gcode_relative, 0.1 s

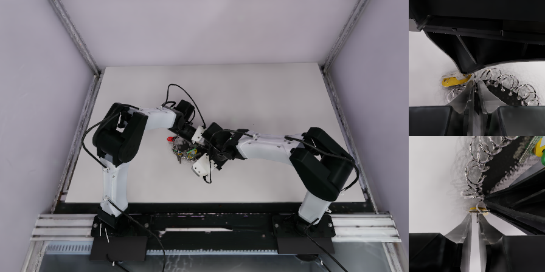R 272 -32 42, 23 29 -93, 64 67 37, 3. L 283 -6 41, -38 -84 -38, -86 47 -18, 2. Camera -115 -1 853, 49 3 -87, 0 -100 -3

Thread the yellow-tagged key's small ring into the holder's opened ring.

T1 G91 G1 X0.0 Y0.0 Z0.0 A0.0 B0.0 C0.0 S0.0
T2 G91 G1 X0.0 Y0.0 Z0.0 A0.0 B0.0 C0.0 S0.0
